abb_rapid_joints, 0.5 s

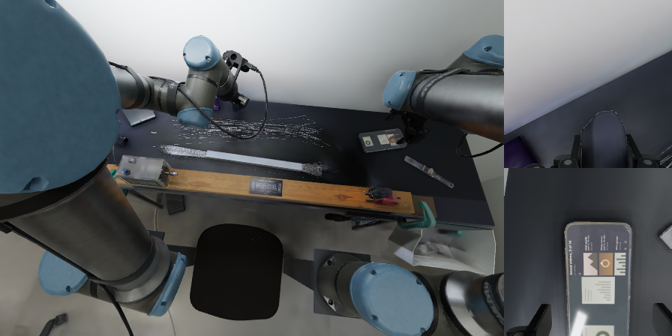R joints -95 -104 -118 -48 92 69, 479 -481 65, 0 0 -100, -97 -26 0, 87. L joints -98 -110 -122 -16 84 17, 549 63 57, 36 -18 -91, -45 -89 0, 37. Camera 49 -38 671, 38 3 -93, 10 -99 1
T_ROB_R: MoveAbsJ [-95.5,-103.9,-118.2,-47.5,91.6,69.3], vmax, fine, tool0;
T_ROB_R: g_MoveTo 87.3;
T_ROB_L: MoveAbsJ [-97.8,-110.5,-122.4,-15.6,83.6,17.2], vmax, fine, tool0;
T_ROB_L: g_MoveTo 36.7;

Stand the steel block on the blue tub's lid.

T_ROB_R: g_MoveTo 87.6;
T_ROB_L: MoveAbsJ [-74.8,-99.1,-130.6,-20.2,80.1,26.5], vmax, fine, tool0;
T_ROB_L: g_MoveTo 0.0;
